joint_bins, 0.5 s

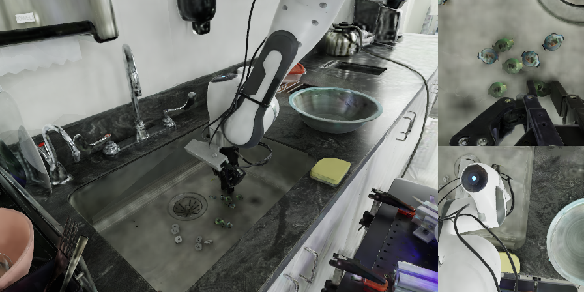R joints -3 41 5 -117 -7 158 109, 573 34 15, -1 0 -100, 98 -22 -1, 21. Camera 193 590 572, 50 -69 -52, -82 -57 -3

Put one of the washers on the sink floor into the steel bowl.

130 128 126 128 131 128 126 0
